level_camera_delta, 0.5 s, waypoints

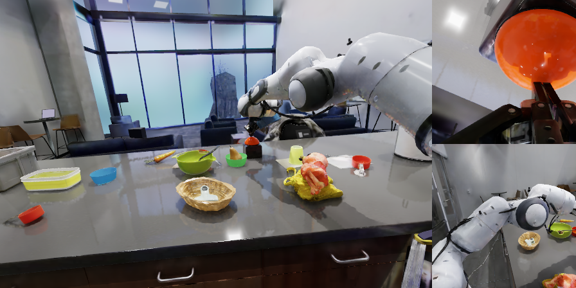R 193 248 1082, -11 84 53, -86 19 -48, 0. Camera 387, -2 26 97, 100 7 0

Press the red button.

R503478494498501501500
